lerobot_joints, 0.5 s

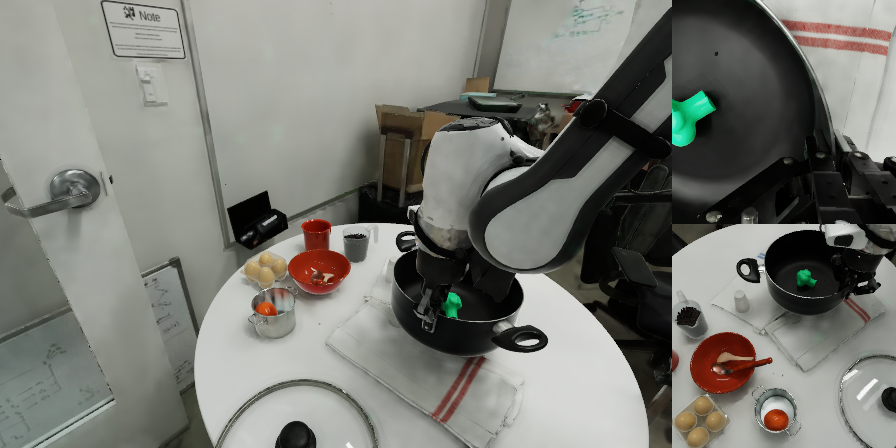R joints 18 36 -11 -121 6 156 6, 567 67 122, 0 -5 -100, 2 100 -5, 5. Camera 454 509 533, 51 -73 -46, -81 -58 1
{"j1.pos": 18.3, "j2.pos": 36.0, "j3.pos": -10.5, "j4.pos": -120.7, "j5.pos": 6.1, "j6.pos": 156.3, "j7.pos": 5.6, "grip.pos": 5}

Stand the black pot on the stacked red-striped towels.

{"j1.pos": 25.5, "j2.pos": 36.0, "j3.pos": -11.6, "j4.pos": -117.5, "j5.pos": 5.5, "j6.pos": 152.7, "j7.pos": 13.9, "grip.pos": 0}
